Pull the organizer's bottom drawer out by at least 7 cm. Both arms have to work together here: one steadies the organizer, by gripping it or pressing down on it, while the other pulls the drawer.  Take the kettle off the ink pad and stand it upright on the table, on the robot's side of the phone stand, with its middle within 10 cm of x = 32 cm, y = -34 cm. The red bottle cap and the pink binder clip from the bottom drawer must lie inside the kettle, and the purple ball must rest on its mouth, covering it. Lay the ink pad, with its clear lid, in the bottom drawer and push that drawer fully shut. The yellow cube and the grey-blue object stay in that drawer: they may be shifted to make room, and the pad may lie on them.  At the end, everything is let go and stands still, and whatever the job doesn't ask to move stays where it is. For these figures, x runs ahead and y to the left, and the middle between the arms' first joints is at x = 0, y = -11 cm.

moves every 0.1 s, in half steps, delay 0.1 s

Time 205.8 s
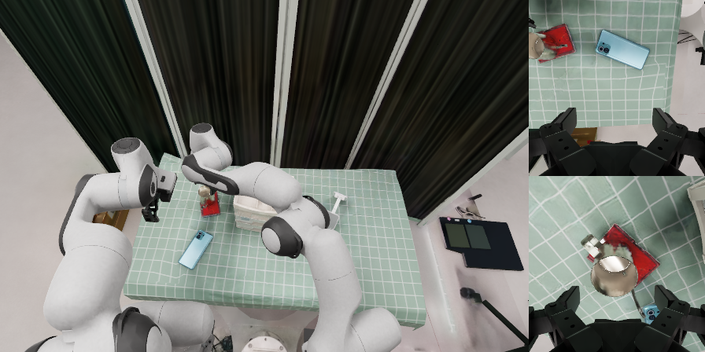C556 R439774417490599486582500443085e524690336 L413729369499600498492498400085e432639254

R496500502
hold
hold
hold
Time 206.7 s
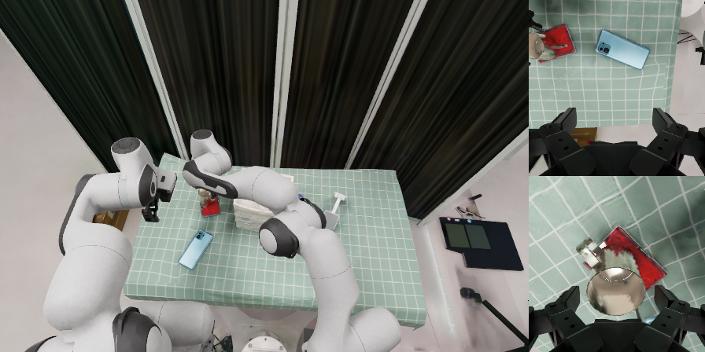C556 R439785416491599486583500444085e523695338 L413729369499600498492498400085e432639254

R498538502
R498518502
R498506502
R498496502
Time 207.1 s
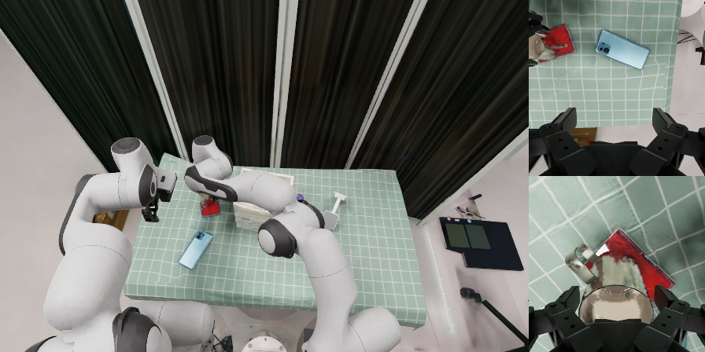C556 R439790416491599486583500444085e523698338 L413729369499600498492498400085e432639254

hold
hold
hold
R500500502500500500460 L500500500500500500475
R500500502500500500460 L500500500500500500475
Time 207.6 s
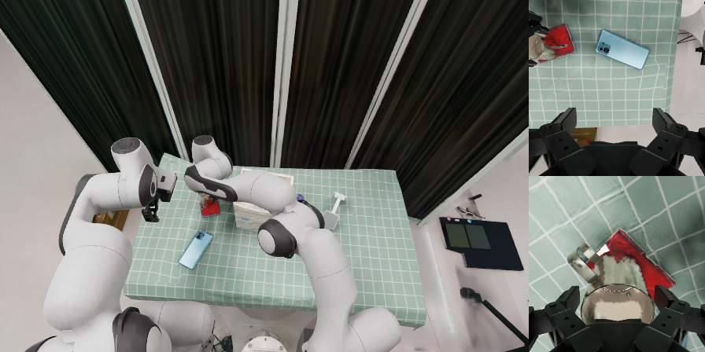C556 R439789417491599486583500444082e522698338 L413729369499600498492498400081e432639254

R500500500498500500460 L500500500500500500479
R500502500498500500460 L500500500500500500488
R498502500500500500460
R498502500500500502460
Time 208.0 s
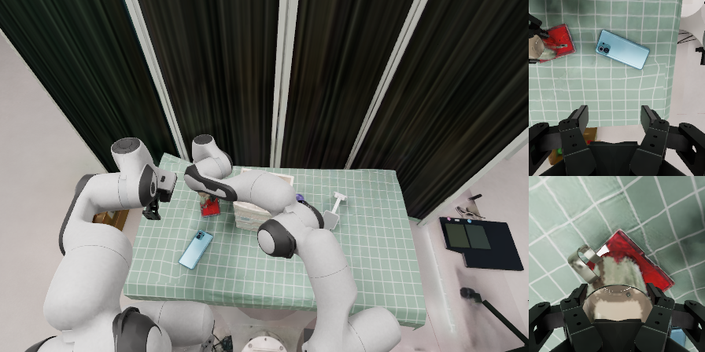C556 R439789417491598485583499444064e522698338 L413729369499600498492498400060e432639254

R500474500500500500460
R502444498
R504398498
R504374496
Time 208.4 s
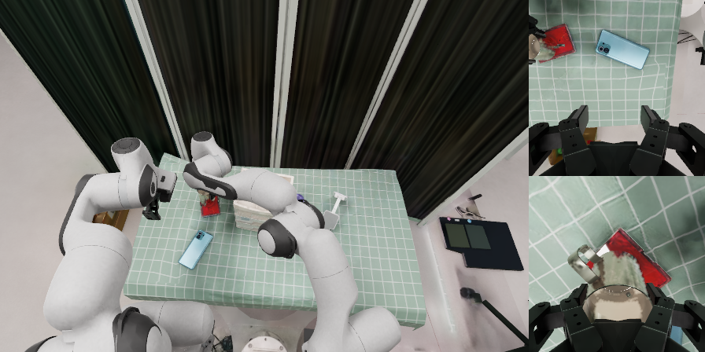C556 R439779417491599486583500445064e523694337 L413729369499600498492498400060e432639254

R506368494
R506368496
R506368496498498500490
R506364496
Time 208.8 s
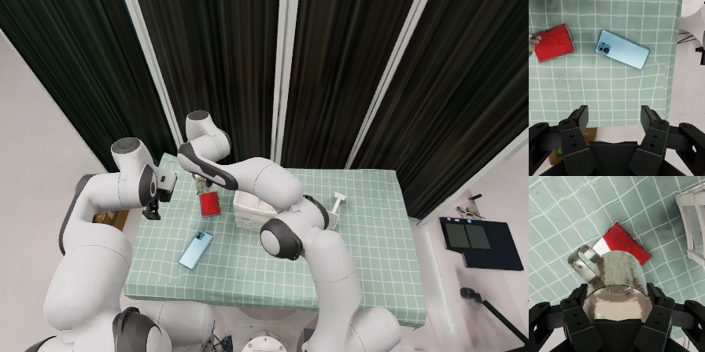C556 R440751416491599486583500445064e523686334 L413729369499600498492498400060e432639254

R508366494
R508376494500498500490
R506424496e464542496
R519452489500498500490
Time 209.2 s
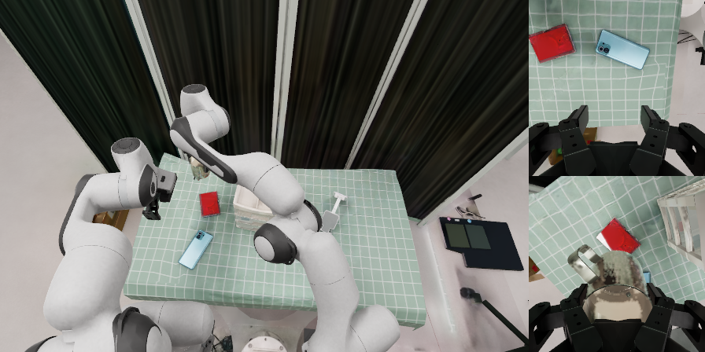C556 R441728415490599486584500446064e520686332 L413729369499600498492498400060e432639254

R533468484
R560430468500496500490e594350470
R577440451500494500490e607342447
R567474454
